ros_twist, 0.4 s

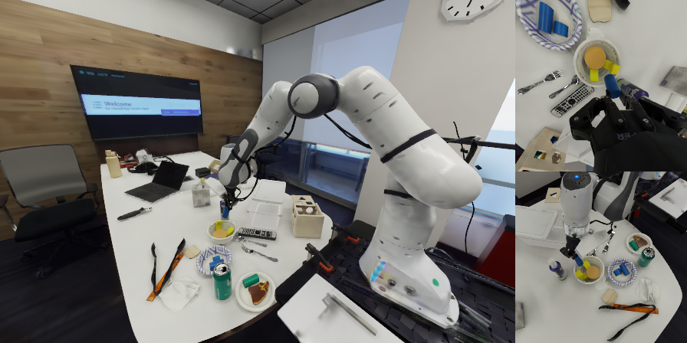R 666 148 163, 18 -4 -98, 98 3 18, 30. Camera -32 574 650, 70 -63 -34, -66 -75 2

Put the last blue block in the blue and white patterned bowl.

twist: {linear: {x: -0.001, y: -0.001, z: -0.003}, angular: {x: 0.01, y: 0.00, z: 0.00}}
gripper: {position: 0.000}
